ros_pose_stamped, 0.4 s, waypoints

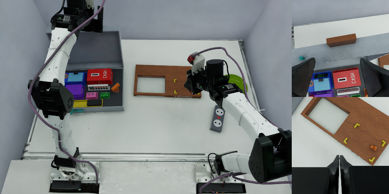R 340 -167 193, 64 50 -59, 57 -82 -8, 0. L 555 256 326, 83 -3 -56, -9 -99 -8, 84. Camera -166 6 976, 49 0 -87, 1 -100 0
right_pose: {position: {x: 0.3400, y: -0.1666, z: 0.1927}, orientation: {x: -0.855, y: -0.249, z: -0.423, w: 0.167}}
right_gripper: {position: 0.0000}
left_pose: {position: {x: 0.5554, y: 0.2557, z: 0.3259}, orientation: {x: -0.881, y: 0.059, z: -0.469, w: 0.013}}
left_gripper: {position: 0.0839}

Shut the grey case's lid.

right_pose: {position: {x: 0.3400, y: -0.1665, z: 0.1928}, orientation: {x: -0.855, y: -0.249, z: -0.424, w: 0.167}}
left_pose: {position: {x: 0.5775, y: 0.2486, z: 0.3392}, orientation: {x: -0.847, y: -0.013, z: -0.532, w: 0.016}}
left_gripper: {position: 0.0841}
